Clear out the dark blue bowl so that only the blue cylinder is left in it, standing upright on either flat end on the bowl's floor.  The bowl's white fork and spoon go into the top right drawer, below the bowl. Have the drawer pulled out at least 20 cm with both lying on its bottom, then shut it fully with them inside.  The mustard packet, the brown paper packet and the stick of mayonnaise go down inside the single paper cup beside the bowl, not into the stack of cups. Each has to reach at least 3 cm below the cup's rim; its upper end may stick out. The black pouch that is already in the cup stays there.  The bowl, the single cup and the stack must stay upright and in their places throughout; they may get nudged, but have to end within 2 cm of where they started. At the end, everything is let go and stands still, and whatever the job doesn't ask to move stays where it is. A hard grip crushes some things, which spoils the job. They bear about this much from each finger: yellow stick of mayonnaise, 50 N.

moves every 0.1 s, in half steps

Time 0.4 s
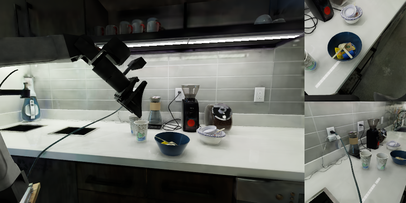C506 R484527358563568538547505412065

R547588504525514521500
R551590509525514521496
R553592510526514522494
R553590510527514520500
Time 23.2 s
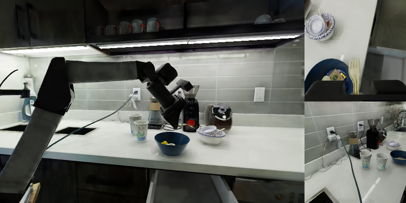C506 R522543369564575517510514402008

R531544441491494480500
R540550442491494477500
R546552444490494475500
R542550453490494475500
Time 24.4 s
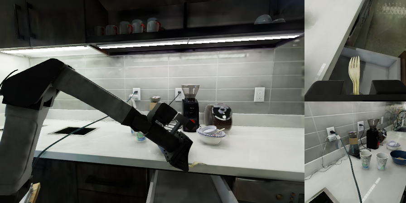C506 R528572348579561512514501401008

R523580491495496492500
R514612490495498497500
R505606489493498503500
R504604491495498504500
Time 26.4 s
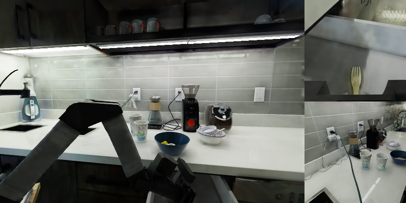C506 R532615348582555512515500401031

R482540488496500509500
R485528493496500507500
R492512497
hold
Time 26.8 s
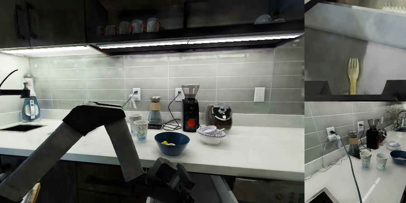C506 R530619346580558511515498401030

R502472501
R501448503
R501406503499494502500
R505366503500488500500
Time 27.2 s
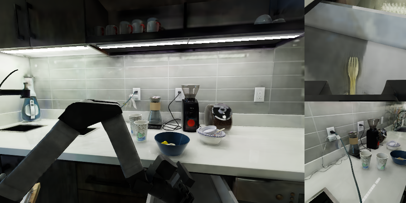C506 R529615346579561511516497401030

R509334504500482500500
R507328504498476503500
R501334506495470508500
R491342506493466515500
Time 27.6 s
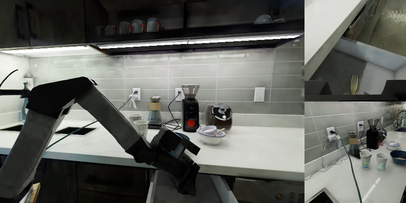C506 R533588347579559519526497404030

R477350509493464519500
R468354513491462521500
R447368535489456524500
R431378555489452524500
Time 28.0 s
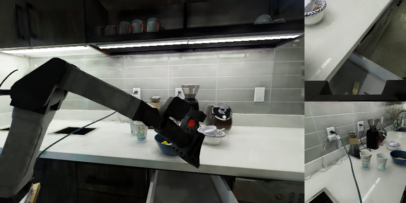C506 R535565349572563530543495410030

R418408568489454524500
R411434576489456524500
R410450580490458522500
R415458576493462519500
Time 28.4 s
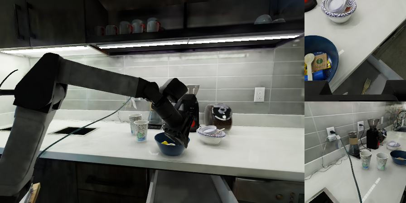C506 R527556360560570540560495420030

R425462573493466515500
R428472575493468515500
R444482557494476513500
R449492557494478513508
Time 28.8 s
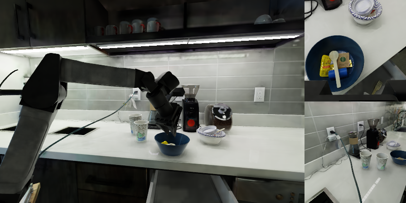C506 R517550373548573548573496432031

R452500552494482513508
R453500551494482510505
R457496548496484507500
R463492543497486505500
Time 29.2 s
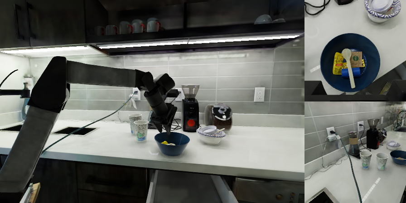C506 R511551380540577549579498439038

R478490526500492504500
R483490522501494503500
R483492520499494502500
R480492523499494502500
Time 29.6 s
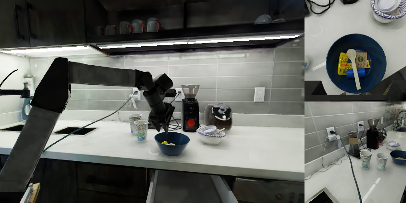C506 R509551382538578550581499441038

R481492526499494502500
R484492525499494502500
R485490524
R485490519499496502500
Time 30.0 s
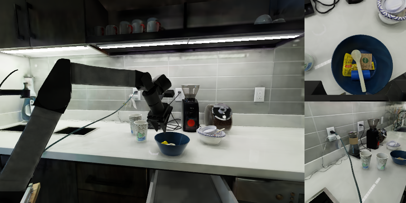C506 R507551386536578551582499443038

R487490516
R491490511
R493490507
R494490506
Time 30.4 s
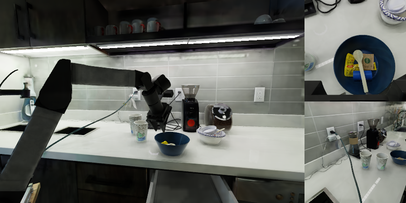C506 R507551386535579551583499444038

R494490506
R496492507
R495494504
hold
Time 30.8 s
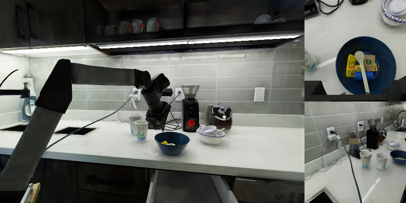C506 R506550387535578551583499445038

hold
hold
hold
hold
R522508514502494497500
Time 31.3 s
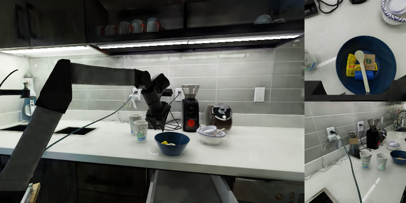C506 R506550387535579551583499444038

R542516532503490492500
R561528546504484491495
R566536552504480491495
R557528548505478489500
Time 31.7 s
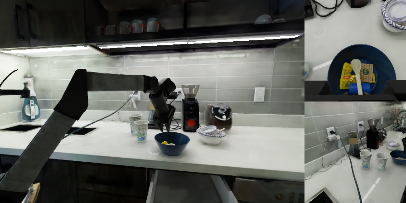C506 R515555393535578553585497448031

R541536536502482494500
R528546527501484498500
R519556519498488503500
R509562513496490507500
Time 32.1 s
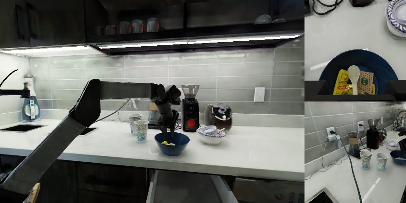C506 R519563397532578553588497453031

R505550508497494505500
R503538507500494504500
R501528506500494504500
R501528506501494503500
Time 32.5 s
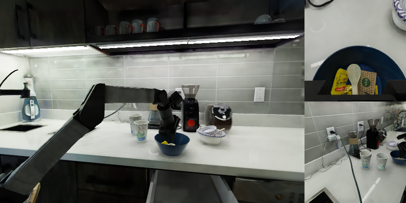C506 R520568397529580552588499453031

R501530506500494504500
R501526503
R501526503500496504500
R501526503
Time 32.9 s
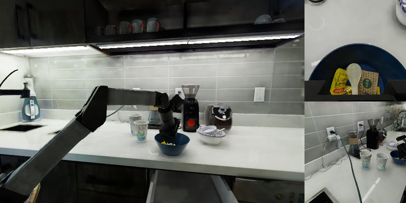C506 R520572397527582551588500453031

R501526503500496504500
R499524502
R501518503
R499512502
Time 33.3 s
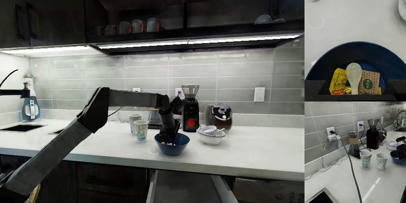C506 R520574398526582551589501453031

R499510502
R499510502
R499512502
R499510502
R499512502
R499510502
R499510502
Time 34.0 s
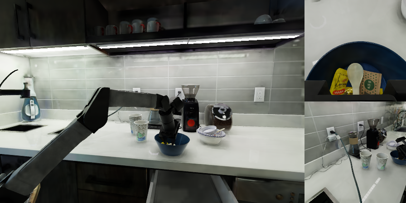C506 R519575398525582552589501455031

R502506501
hold
hold
hold
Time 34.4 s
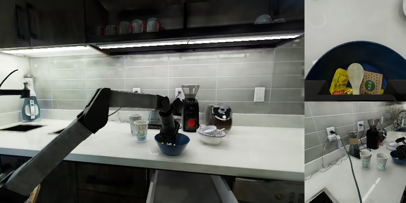C506 R519575398524582552589502455031

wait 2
R500498500498500499495
R500498500498500499495
R501498498498500499490
R502498497500500500490
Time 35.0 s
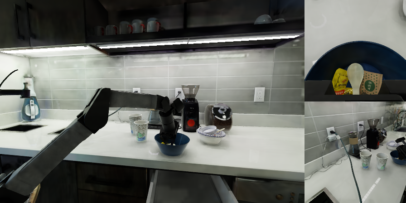C506 R519575398524582552590502456018

R501498498500500500490
R500498500500500500494
R500498500500500500495
R500498500500500500495
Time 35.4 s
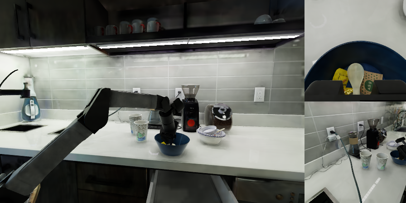C506 R519575398524582552590501456010

R500498500500500500495
R500498500500500500495
R500498500500500500505
R500478500502500497500
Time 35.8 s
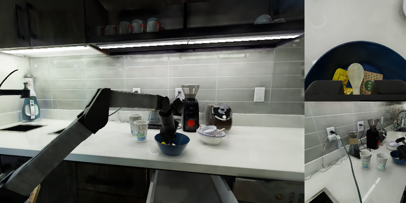C506 R519575398524582552590501456010

R500458500504500493500
R500434500506500490500
R498412499510500485500
R495382497511500483500
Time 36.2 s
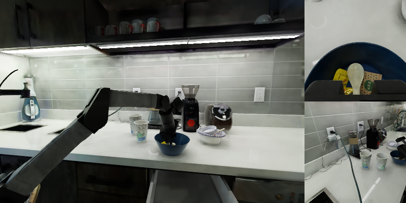C506 R519573398525581552590501456010

R490356494512500482500
R487342491512500482500
R483342486511500483500
R478366483509500489500
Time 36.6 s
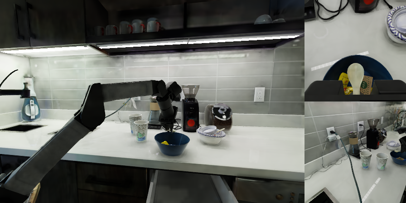C506 R520557399531577556590496456010

R471394482506500494500
R472440484
R475476487
R480502490497500508500
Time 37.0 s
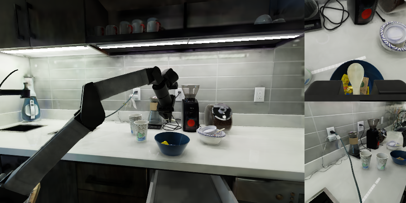C506 R518543398535573559589493455010

R484504492498500506500
R489502495
R492492497
R496472500
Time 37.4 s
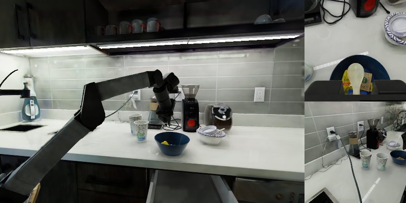C506 R517548397531576556590496456010

R497468501506500494500
R497470501503500495500
R500478500
R500492500
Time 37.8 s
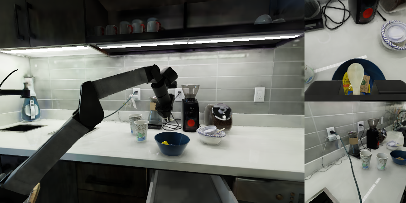C506 R517541397535573559589493456010

R498514499
R497528498496500507500
R497526498496500507500
R498518499
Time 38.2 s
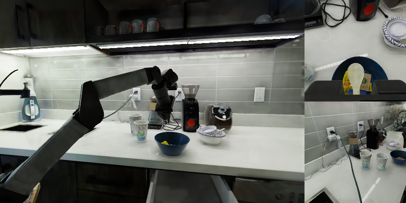C506 R516544397533575558590495456010

R503498502
R503496502
R503496502
hold
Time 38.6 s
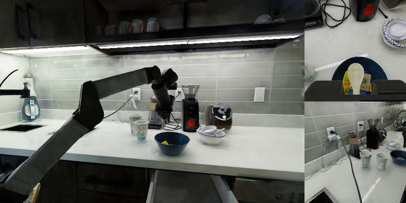C506 R516543397533574558590495456010

hold
R502504501
R502506501
R502506501
R502506501
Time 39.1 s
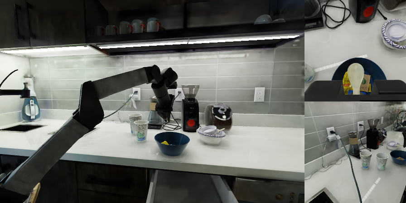C506 R517542397534574558589494456010

R500508500
R500510500
R500510500
R500508500
R501506498
R500506500
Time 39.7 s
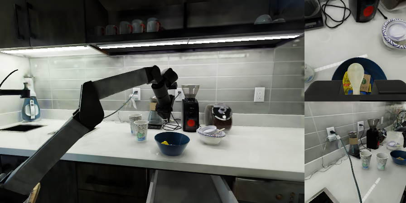C506 R517543397533574558590494456010

hold
hold
hold
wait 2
R512494477501506498500
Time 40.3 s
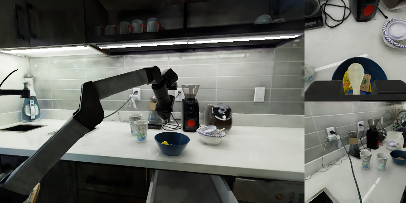C506 R517544397533575558590495456010

R523488453499512497500
R533476426502518494500
R541446410504522486500
R545430405505524482500
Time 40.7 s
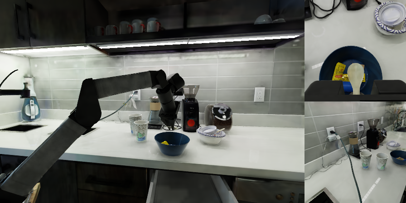C506 R520550388533578553587498450010

R533424438506516480500
R530434443506518480500
R530448436505522482500
R532454425503526481500
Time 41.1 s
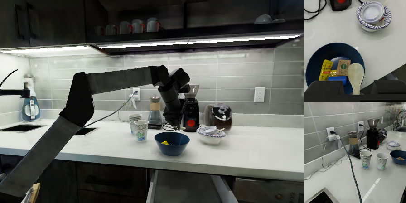C506 R525547376541576550581495441010

R543460416502534478500
R549464410503540473500
R542462432504534476500
R542470439503538473500
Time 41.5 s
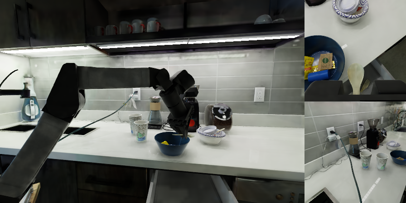C506 R529550364550576541571491430010

R545476441505542470500
R532474454505534474500
R538476448504538472500
R546478447503542469500
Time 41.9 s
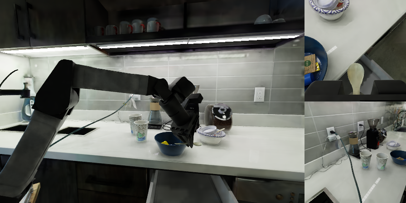C506 R533556357561573530556487418010

R542496439503550469500
R544504436503554469500
R546510437503552469500
R545508441502550468500
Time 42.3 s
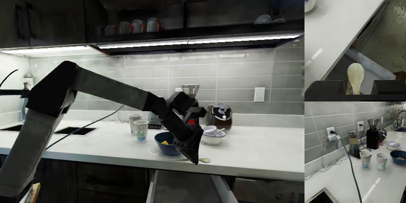C506 R536568348570571514536482409010

R542490453503542469500
R540498459504536472500
R538514463503534473500
R533538460502534478500
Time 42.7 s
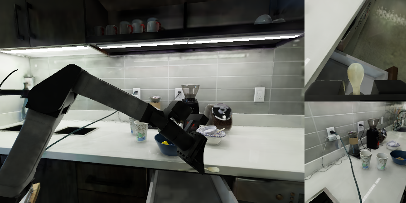C506 R539572343577563502519479404010

R526532467501526484500
R522544474501520487500
R521548478501516487500
R522560481501516487500
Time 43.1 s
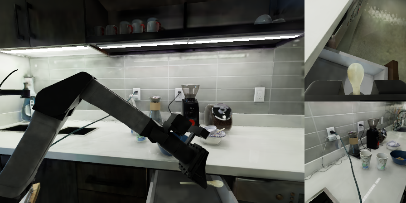C506 R541583340579561495510478403010

R518546483502512489500
R516550486502510489500
R516548489502506489500
R520558491503506488500
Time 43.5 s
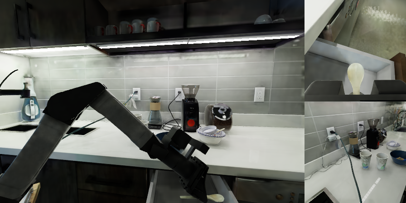C506 R541594339579560493508478403010

R515544491503506492500
R514550490503506492500
R517550492502504489500
R517552492502504489500
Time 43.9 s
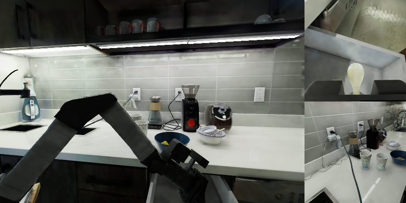C506 R541605339580560493507479403010

R513558491500504493500
R511554490500504493500
R514542493501504491500
R516536494501504491500
